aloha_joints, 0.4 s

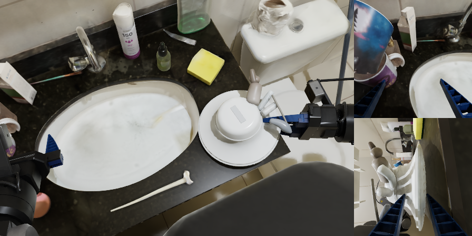R joints -34 -83 97 -75 -37 -79 19, 284 -279 42, 47 88 -11, -7 -9 -99, 39. L joints -7 11 7 -137 -164 -81 -88, 442 232 95, 81 -9 -58, -13 -99 -3, 101. Camera 136 19 739, 33 -15 -93, -41 -91 0
[-0.114, 0.184, 0.115, -2.394, -2.868, -1.422, -1.534, 1.00, -0.597, -1.445, 1.686, -1.309, -0.642, -1.377, 0.325, 0.39]

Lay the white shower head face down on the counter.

[-0.114, 0.184, 0.115, -2.394, -2.868, -1.422, -1.534, 1.00, -0.698, -1.455, 1.714, -1.259, -0.509, -1.355, 0.435, 0.00]
